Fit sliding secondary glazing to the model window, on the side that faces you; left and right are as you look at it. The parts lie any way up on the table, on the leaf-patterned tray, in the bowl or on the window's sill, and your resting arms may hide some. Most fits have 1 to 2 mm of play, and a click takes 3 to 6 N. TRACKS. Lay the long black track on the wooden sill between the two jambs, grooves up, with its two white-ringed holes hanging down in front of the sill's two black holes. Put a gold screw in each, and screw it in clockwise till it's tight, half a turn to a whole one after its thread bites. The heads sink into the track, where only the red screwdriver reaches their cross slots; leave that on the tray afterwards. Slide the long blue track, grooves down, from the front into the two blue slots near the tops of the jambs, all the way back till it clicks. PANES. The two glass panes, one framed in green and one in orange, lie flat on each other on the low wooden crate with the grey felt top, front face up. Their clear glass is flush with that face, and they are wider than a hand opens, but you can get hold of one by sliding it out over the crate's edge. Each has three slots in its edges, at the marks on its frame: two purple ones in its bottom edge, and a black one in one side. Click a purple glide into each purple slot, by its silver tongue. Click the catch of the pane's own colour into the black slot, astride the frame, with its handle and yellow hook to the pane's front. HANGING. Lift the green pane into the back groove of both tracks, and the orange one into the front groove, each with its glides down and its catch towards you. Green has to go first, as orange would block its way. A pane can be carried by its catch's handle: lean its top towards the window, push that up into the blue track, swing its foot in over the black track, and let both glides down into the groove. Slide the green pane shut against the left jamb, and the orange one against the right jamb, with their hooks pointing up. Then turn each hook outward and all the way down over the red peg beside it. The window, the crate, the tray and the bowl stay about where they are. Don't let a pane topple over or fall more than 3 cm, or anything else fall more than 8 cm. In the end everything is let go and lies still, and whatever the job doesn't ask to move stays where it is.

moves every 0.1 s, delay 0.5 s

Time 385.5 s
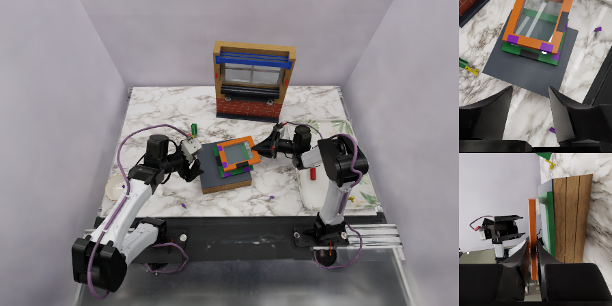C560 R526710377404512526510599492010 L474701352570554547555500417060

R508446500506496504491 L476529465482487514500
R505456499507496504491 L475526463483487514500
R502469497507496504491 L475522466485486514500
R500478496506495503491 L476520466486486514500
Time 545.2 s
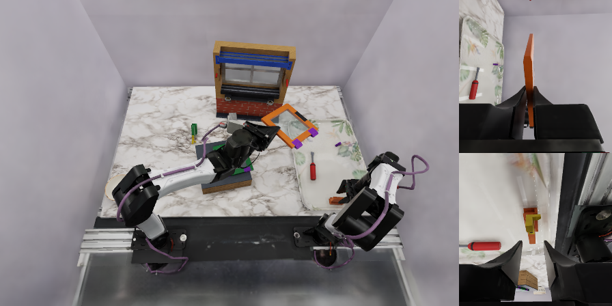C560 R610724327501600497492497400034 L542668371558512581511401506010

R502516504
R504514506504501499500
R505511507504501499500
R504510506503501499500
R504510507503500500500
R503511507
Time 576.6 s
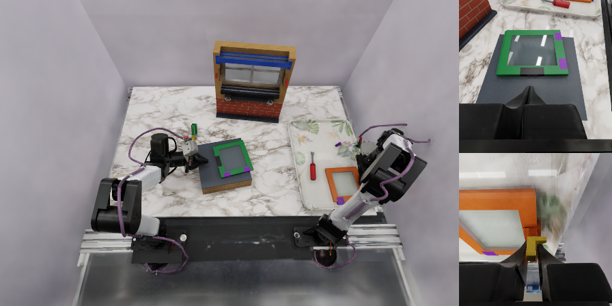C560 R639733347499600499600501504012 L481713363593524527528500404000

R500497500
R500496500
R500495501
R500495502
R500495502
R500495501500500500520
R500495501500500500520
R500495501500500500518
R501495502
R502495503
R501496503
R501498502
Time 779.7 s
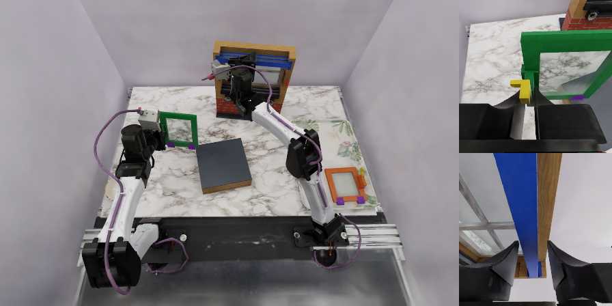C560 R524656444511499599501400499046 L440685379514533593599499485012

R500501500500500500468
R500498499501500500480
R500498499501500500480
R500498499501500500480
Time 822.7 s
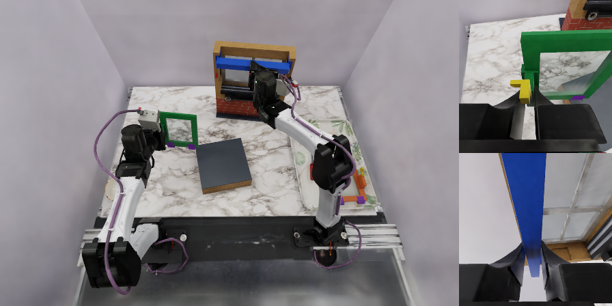C560 R526656435511507599498600493021 L440685379514533593599499485012

R504485491
R504482490503500502490
R504480489503500502490
R505478488503500502490
R505476487504500503490
R505474486504500503490
R505474486504500503490
R505474486504500503490
R505474486504500503490
R505474486504500503490
R505474486504500503490
R506474486504500503490
R506476488504500503490
R506477490504500503490
R504485494503501502490
R500504500
R497522506496501497490
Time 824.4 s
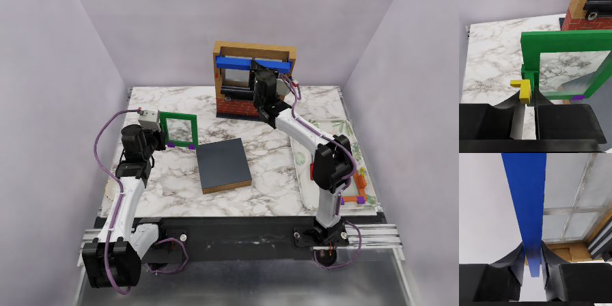C560 R526656435511507599499600493021 L440685379514533593599499485012

R495528508494500496490
R495527508494500496490
R495524508495500497490
R496521506495500497490
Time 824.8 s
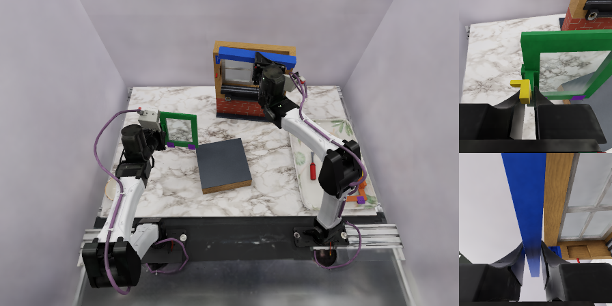C560 R529643431511499599493600501021 L440685379514533593599499485012

R498513503497500498490
R500504500
R500498499
R500496499
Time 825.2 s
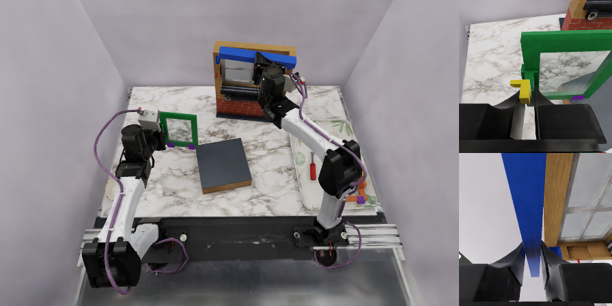C560 R528644431512500599493600501021 L440685379514533593599499485012

R500496499
R500496499
R500497499
R500497499
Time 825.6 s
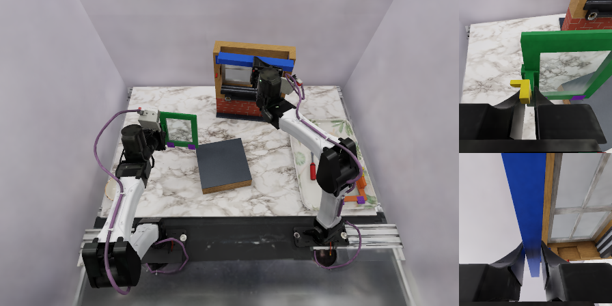C560 R528650433512504599496600497021 L440685379514533593599499485012

R500497499
R500497499
R500497499
R500497499
R500497499
R500497499
R500498500
R499500500
R499501501500500500490
R499503501
R498504501499499499490
R498506502
R498506502
R498506502
R498506502
R498506502
R498505502
R498505502
R498505502
R499505501
R499505501
R499503501
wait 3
R501497500
R501497500
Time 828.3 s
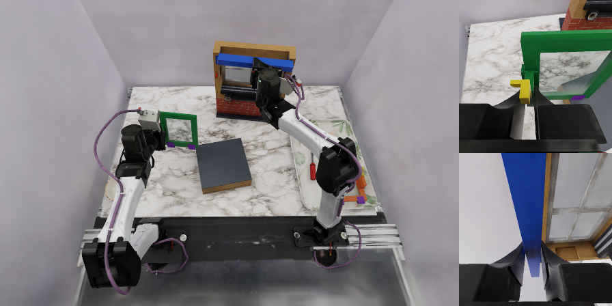C560 R527651433512505599497600496021 L440685379514533593599499485012

R501497500
R501498500
R501498500
R501498500
R501498500
R501498500
R500498499
R500498499
R500498499
R501498500
R501498500
R500498500
R500498499
R500498499
R501498500
R501498500
R500499500
R499501501
R499502501
R499504502
R499505502499500500490
R499508503
R498510503
R498511503498500499490
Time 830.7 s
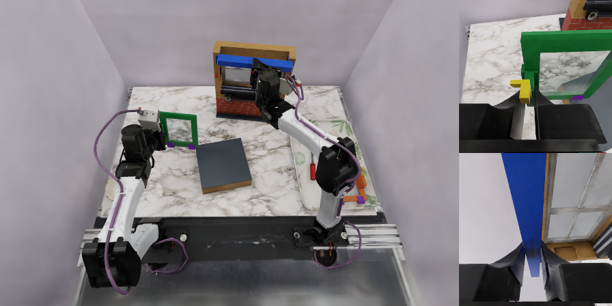C560 R527651433511505599497600496021 L440685379514533593599499485012

R497512504
R498513504497501499490
R497515505497501498490
R497515505497500498490
R497514504497500499490
R497513504
R497512504
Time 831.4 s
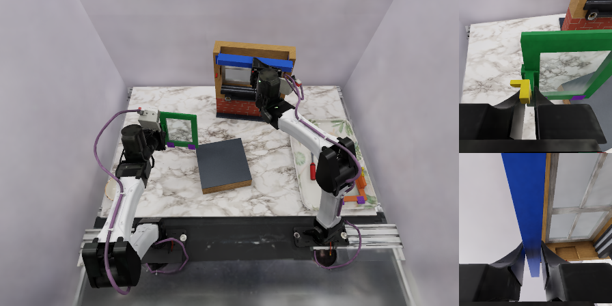C560 R527651433511504599497600496021 L440685379514533593599499485012

R497513504497500499490
R497514504497500498490
R497513504497500499490
R497512504
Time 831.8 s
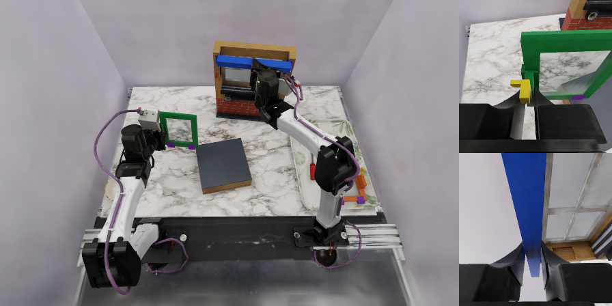C560 R527653434511505599497600495021 L440685379514533593599499485012

R497511503
R498510503
R498508503
R498508503
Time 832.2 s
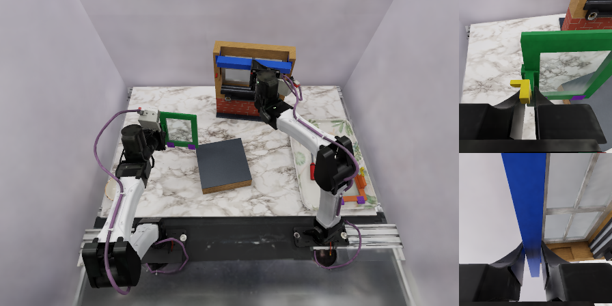C560 R526654434511506599498600494021 L440685379514533593599499485012

R498508503
R498508502
R499504501
hold
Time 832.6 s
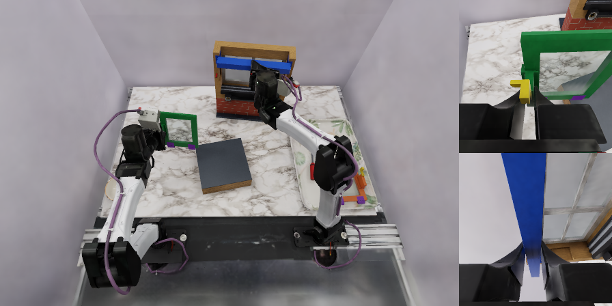C560 R526655434511506599498600494021 L440685379514533593599499485012

R500498500
R500497500
R500498500
hold
hold
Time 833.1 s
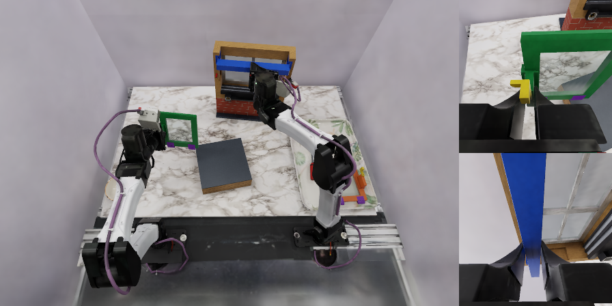C560 R526658435511508599499600492021 L440685379514533593599499485012

R502499501
R503498503501500500490
R504497504
R502495504
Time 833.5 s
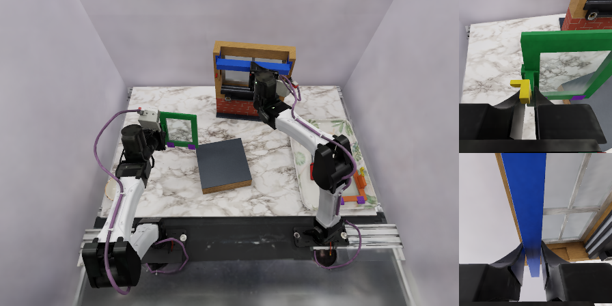C560 R526657435511508599499600492021 L440685379514533593599499485012

R501496503
R501496503
R501497502
R501496502
R501497502
R501496502
R501497502
R501497502
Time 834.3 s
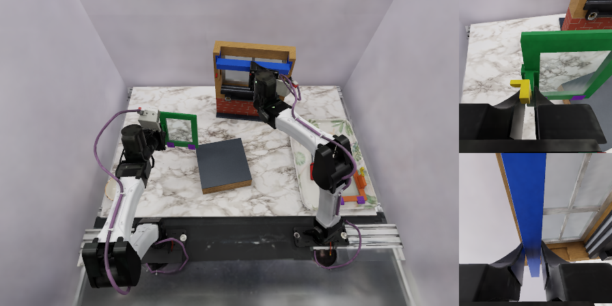C560 R526657435511509599499600491021 L440685379514533593599499485012

R501497502
R501497502
R500494500503500501490
R499492499503499501490
R500490497503499501490
R500487496504499501490
R501485495504499502490
R501483493505499502490
R502481492505499502490
R502478491505499502490
R503481490504500502490
R504479488504500502490
R505477487504500502490
R505475486505500503490
R505475486505500503490
R505475486505500503490
R506475486505500503490
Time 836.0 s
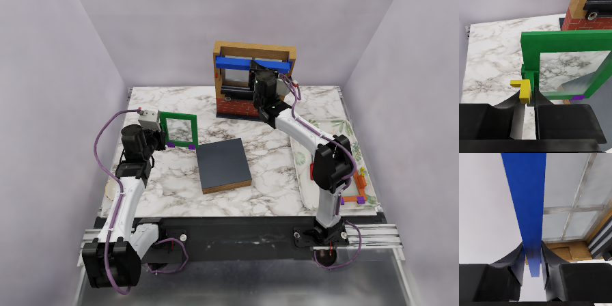C560 R525656435510507599498600493021 L440685379514533593599499485012

R505475486505500503490
R505475486504500503490
R505476487504500503490
R506478490504501502490
R505485493503501501490
R502503499
R498521505495501497490
R496528507493500496490
R496524507494500496490
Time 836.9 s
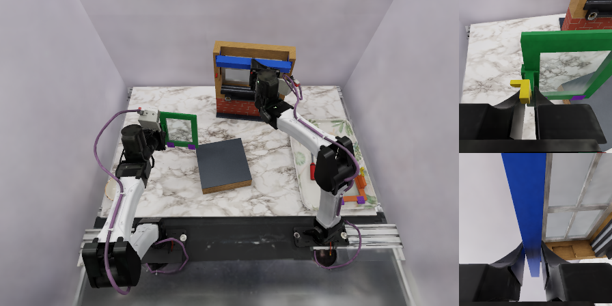C560 R526651433510504599496600496021 L440685379514533593599499485012

R496522507495500497490
R496520506495500497490
R497516505496500498490
R498508502
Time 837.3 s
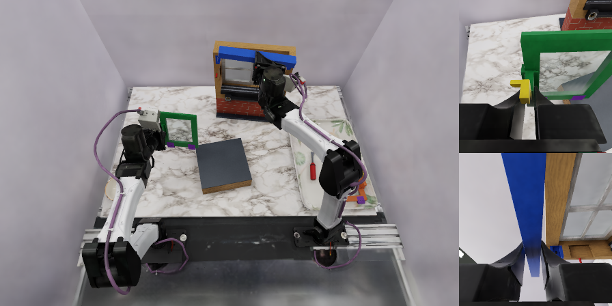C560 R528643431510498599492600503021 L440685379514533593599499485012

hold
R501494499
R500494499
R500494499
